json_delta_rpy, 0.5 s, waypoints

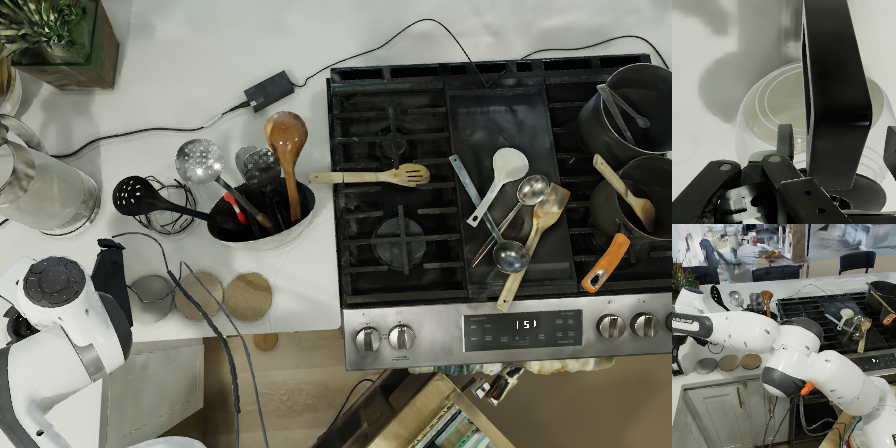R 781 268 99, 24 45 -86, -87 50 2, 50. Camera 422 -114 942, 16 -15 -98, -69 -73 0

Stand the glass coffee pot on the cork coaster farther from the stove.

{"arm": {"position": {"x": 7.0, "y": 4.8, "z": -5.9}, "rotation": {"roll": 0.0, "pitch": -0.9, "yaw": -0.9}, "grip": 0.11}}
